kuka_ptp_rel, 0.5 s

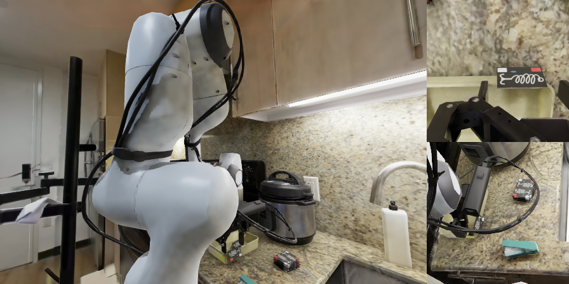R joints 29 0 2 -158 0 158 -58, 331 200 52, 0 0 -100, -100 1 0, 78. Camera -100 -287 404, 59 80 6, 81 -59 -4

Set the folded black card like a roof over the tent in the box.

PTP_REL {A1 0.09, A2 -0.04, A3 0.01, A4 0.02, A5 -0.03, A6 -0.05, A7 0.14}
GRIP(78.4)
